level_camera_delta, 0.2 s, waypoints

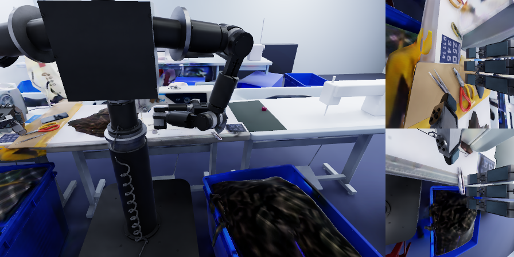R 89 559 1025, -3 100 0, -89 -3 45, 51, tips -111 -61 134, -115 -119 134, -91 -139 135, -66 -157 128. L -915 558 971, 0 97 24, -74 -16 66, 48, tips -111 63 133, -113 118 134, -88 136 133, -66 157 126. Camera 621, 0 49 87, 100 0 0

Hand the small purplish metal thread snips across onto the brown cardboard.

R528506509516480489499t500500500i499499500m500499500r499499500 L500502499500500500499t500500500
